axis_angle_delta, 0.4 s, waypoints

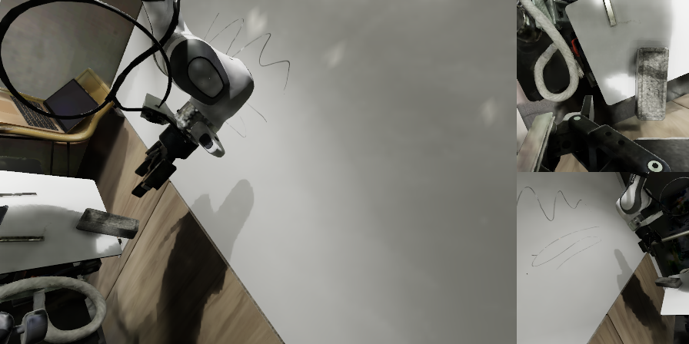R 399 -72 224, -28 8 -96, 41 91 -5, 89. Camera 151 -461 509, 84 49 -25, 54 -65 54

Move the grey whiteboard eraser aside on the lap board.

position: 2.4 4.4 -3.5; rotation: 0.49 0.83 -0.27 11.3
